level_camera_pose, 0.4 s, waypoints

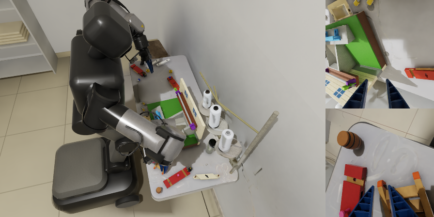R 2 1059 361, 1 85 -52, -60 42 68, 21. L -72 894 973, 31 78 -55, 12 54 83, 26. Camera 1085, 0 80 59, 100 0 0
R501765340501585448440542568021 L482724493531578445512554583026

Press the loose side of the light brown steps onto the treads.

R500760342505589455438538569022 L482723493531578445512554583026
